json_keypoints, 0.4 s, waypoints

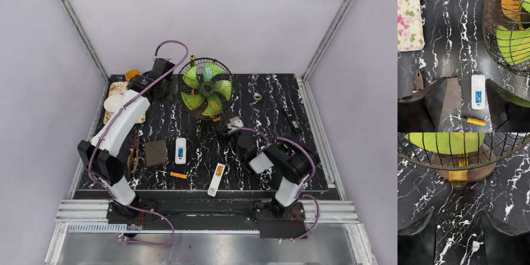R 349 -81 90, 90 42 -10, 42 -91 1, 60. L 386 156 268, 67 1 -74, -1 -100 -2, 56. Camera -176 9 951, 51 2 -86, 1 -100 -2
{"right": {"points": [240.6, -131.4, 101.5, 332.1, -44.8, 89.3, 365.9, -117.5, 90.2]}, "left": {"points": [305.3, 155.0, 356.2, 385.8, 117.7, 266.9, 386.4, 193.8, 268.1]}}

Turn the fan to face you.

{"right": {"points": [240.6, -131.4, 101.2, 332.2, -45.1, 89.1, 365.7, -117.2, 90.0]}, "left": {"points": [313.0, 141.9, 371.5, 402.7, 105.8, 291.0, 402.4, 181.3, 292.3]}}
